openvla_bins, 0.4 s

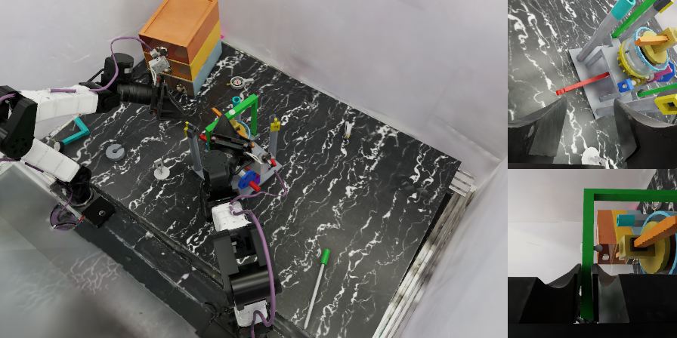R -67 -116 1071, 29 -81 50, -2 52 85, 14. L -207 -165 1212, 93 8 35, 28 44 -85, 60. Camera 1105, 1 -53 -85

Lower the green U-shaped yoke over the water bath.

128 132 136 128 128 128 0 128 128 128 128 128 128 169
